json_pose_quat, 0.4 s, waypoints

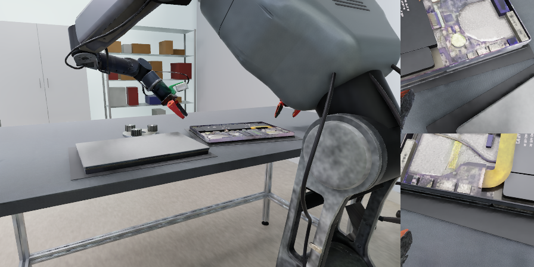R 300 -431 71, -12 67 -73, 99 3 -13, 94. L 381 26 93, -44 -53 -72, -83 54 10, 93. Camera -509 451 254, 85 -48 -23, -49 -87 0
{"right": {"position": [0.300, -0.431, 0.071], "rotation": [0.302, -0.663, -0.652, -0.207], "gripper": 0.094}, "left": {"position": [0.381, 0.026, 0.093], "rotation": [0.347, 0.460, -0.806, 0.133], "gripper": 0.093}}

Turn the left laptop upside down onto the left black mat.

{"right": {"position": [0.292, -0.419, 0.107], "rotation": [0.283, -0.644, -0.660, -0.263]}, "left": {"position": [0.376, 0.059, 0.137], "rotation": [0.336, 0.416, -0.827, 0.171], "gripper": 0.094}}
